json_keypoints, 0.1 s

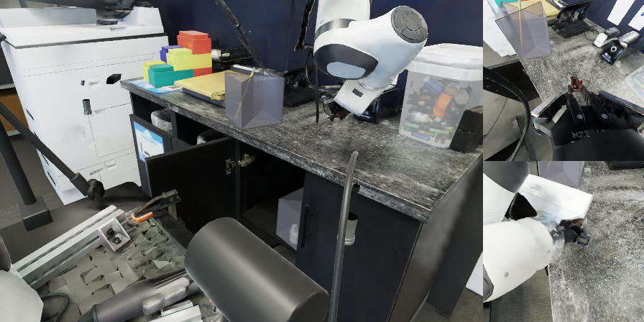R 800 39 113, 43 58 -70, 85 -53 8, 28. Camera 87 -401 401, 57 67 -48, 76 -65 0
{"arm": {"points": [748.8, -30.0, 196.0, 779.8, 52.0, 110.6, 820.6, 26.5, 114.6]}}

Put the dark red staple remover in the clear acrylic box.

{"arm": {"points": [734.6, 28.8, 264.4, 769.5, 90.7, 167.1, 787.0, 81.2, 169.4]}}
